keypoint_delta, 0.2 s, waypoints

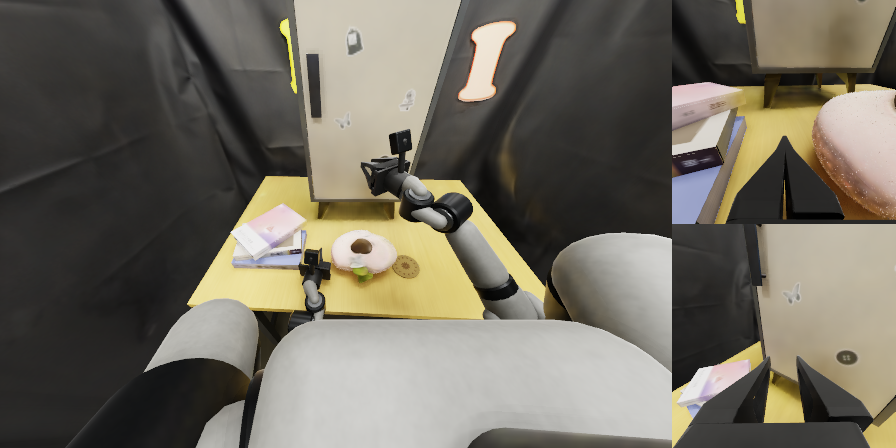R 87 241 473, -52 1 86, 86 -1 52, 33. L -57 539 410, 17 0 98, 98 0 -17, 0. Base. Camera 597, 0 70 71, 100 1 0

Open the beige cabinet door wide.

R479476499499497502509499505 L500500500
